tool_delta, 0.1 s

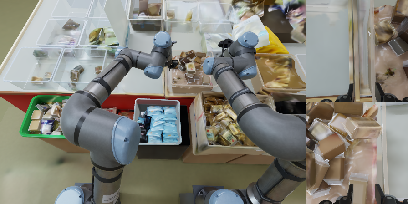R 377 787 661, -13 95 27, 99 14 -2, 35. L 89 786 657, 14 95 28, 99 -14 -2, 36. Camera 999, 1 88 48, 100 -1 0

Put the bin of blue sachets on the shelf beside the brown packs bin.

R478489495500500500501 L480489492500500500501
